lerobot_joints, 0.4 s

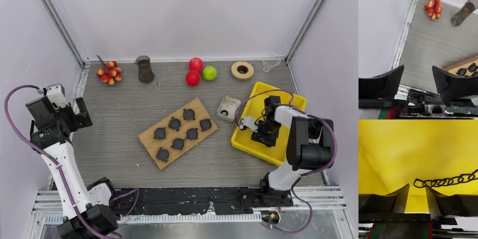R joints -7 93 47 -41 1 -79, 250 -372 18, 5 -2 -100, 95 -31 6, 50. L joints 30 52 60 -49 12 6, 235 406 253, 75 19 -63, 29 -96 5, 84. Camera -173 15 951, 50 1 -87, -1 -100 -2
{"right_j1.pos": -6.8, "right_j2.pos": 92.7, "right_j3.pos": 47.3, "right_j4.pos": -41.1, "right_j5.pos": 0.5, "right_j6.pos": -78.9, "right_grip.pos": 60, "left_j1.pos": 30.3, "left_j2.pos": 52.0, "left_j3.pos": 60.2, "left_j4.pos": -48.7, "left_j5.pos": 11.6, "left_j6.pos": 6.3, "left_grip.pos": 100}

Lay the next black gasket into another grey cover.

{"right_j1.pos": -6.9, "right_j2.pos": 92.7, "right_j3.pos": 46.9, "right_j4.pos": -39.4, "right_j5.pos": 0.5, "right_j6.pos": -79.2, "right_grip.pos": 59, "left_j1.pos": 30.3, "left_j2.pos": 52.0, "left_j3.pos": 60.2, "left_j4.pos": -48.7, "left_j5.pos": 11.6, "left_j6.pos": 6.3, "left_grip.pos": 100}
